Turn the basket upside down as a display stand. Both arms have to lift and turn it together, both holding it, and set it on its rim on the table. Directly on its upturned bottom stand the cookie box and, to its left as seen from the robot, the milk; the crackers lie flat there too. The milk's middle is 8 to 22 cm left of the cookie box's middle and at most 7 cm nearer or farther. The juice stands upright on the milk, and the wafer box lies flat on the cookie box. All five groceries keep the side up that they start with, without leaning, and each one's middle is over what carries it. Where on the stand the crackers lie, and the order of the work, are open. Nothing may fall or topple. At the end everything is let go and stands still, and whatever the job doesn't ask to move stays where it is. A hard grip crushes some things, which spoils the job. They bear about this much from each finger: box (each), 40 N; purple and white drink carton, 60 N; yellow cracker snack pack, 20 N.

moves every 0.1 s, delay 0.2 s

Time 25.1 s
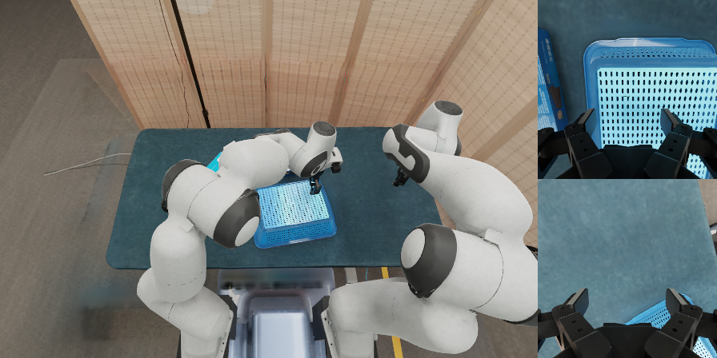C559 R615717382500600500462500407085e580616274 L540747388500600499519499402071e470628310

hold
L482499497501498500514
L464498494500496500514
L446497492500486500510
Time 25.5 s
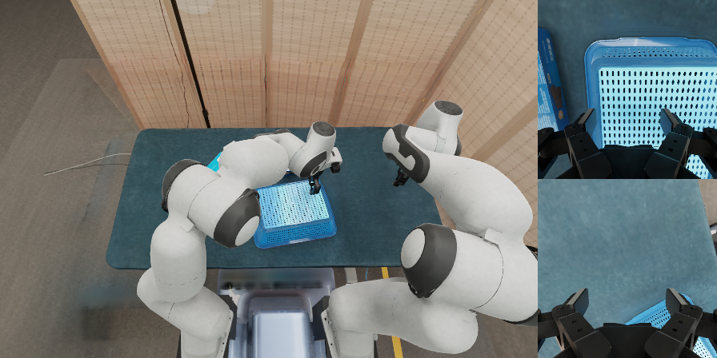C559 R615717382500600500462500407085e580616274 L539747388500600500520500402073e469628309

L443497491500478499500
L446498489501475500500
L448499489501473500500
L449499491500473500500
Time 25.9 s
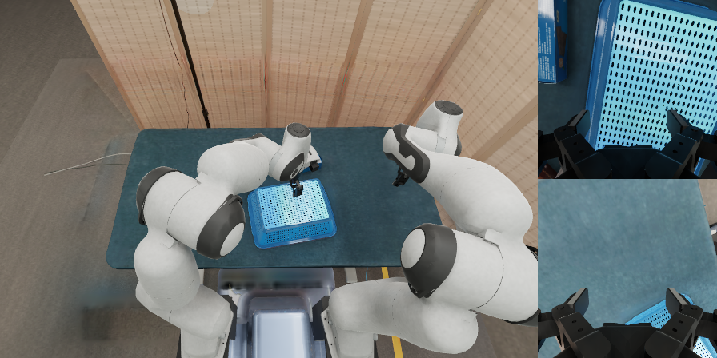C559 R615717382500600500462500407085e580616274 L517746385500600499544500410085e461622301

L448500492500473499500
L448500492501473499500
L448500490501473500500
L449500490500472500500
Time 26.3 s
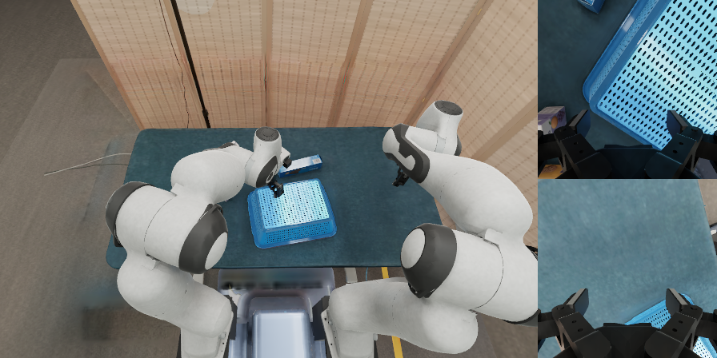C559 R615717382500600500462500407085e580616274 L495746381500600500577500436085e454618292

L448500492500472500500
L448501492500473500500
L448503491500473500500
L448503491501473501500
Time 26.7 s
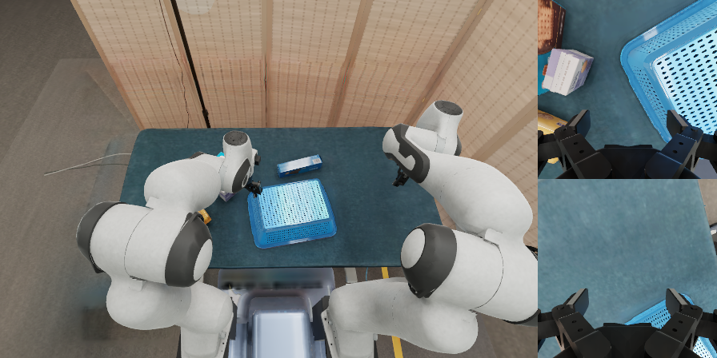C559 R615717382500600500462500407085e580616274 L472746377500600499597500474085e448616284

L448504492501473501500
L449505491500473500500
L448506492500473500500
L448509492500473501500
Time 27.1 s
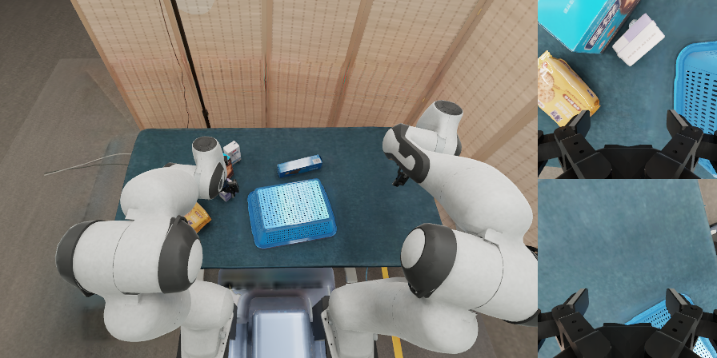C559 R615717382500600500462500407085e580616274 L450748373500600500599500517085e444615279

L449511492500474501500
L452517493500480500500
L455523495501486500500
L473522497501493500500
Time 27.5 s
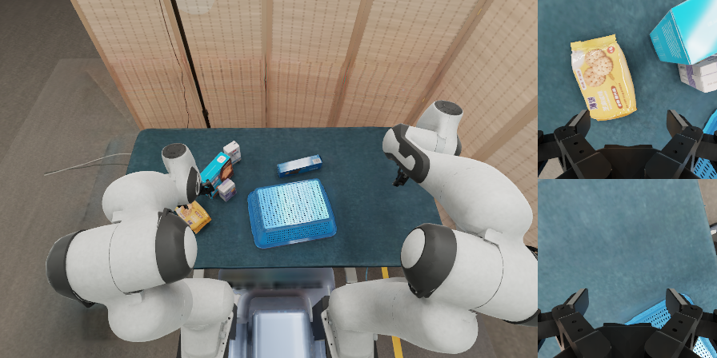C559 R615717382500600500462500407085e580616274 L428752369500600499584500554085e442615280

L490518499
L501508501
L500503501
hold
